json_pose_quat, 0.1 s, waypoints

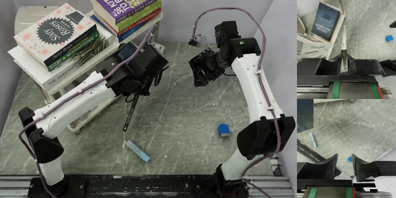R 337 -218 242, 34 36 -87, 66 -75 -6, 48. L 279 1 288, 67 -18 -72, -35 -93 -10, 14. Camera -180 6 957, 52 -4 -86, -1 -100 4
{"right": {"position": [0.337, -0.218, 0.242], "rotation": [0.117, -0.907, -0.334, -0.228], "gripper": 0.048}, "left": {"position": [0.279, 0.001, 0.288], "rotation": [0.021, 0.909, -0.185, 0.374], "gripper": 0.014}}

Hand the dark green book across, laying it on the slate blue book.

{"right": {"position": [0.336, -0.218, 0.242], "rotation": [0.120, -0.907, -0.334, -0.226]}, "left": {"position": [0.295, 0.019, 0.293], "rotation": [0.042, 0.925, -0.065, 0.373], "gripper": 0.000}}
